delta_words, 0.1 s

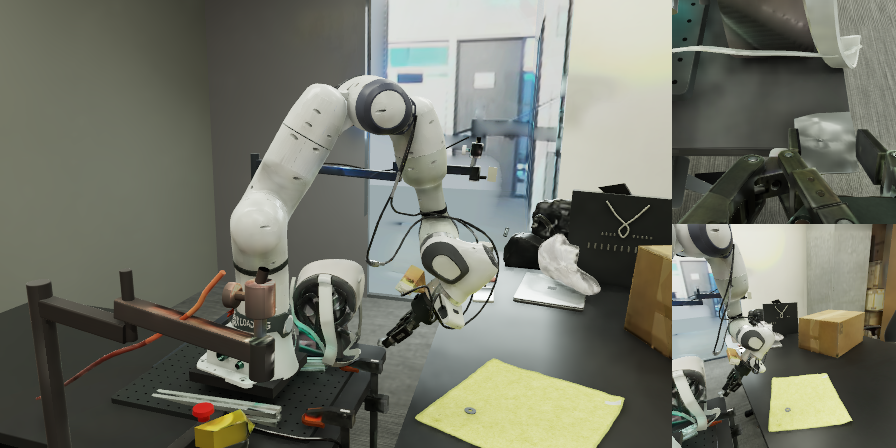R 137 575 1268, -65 72 25, 33 -3 94, 42. Camera 613, 0 21 98, 100 0 0

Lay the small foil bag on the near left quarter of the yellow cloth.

R right 32 up 30 near 25 tipnear 1 ccw 1 tipleft 1 close 40
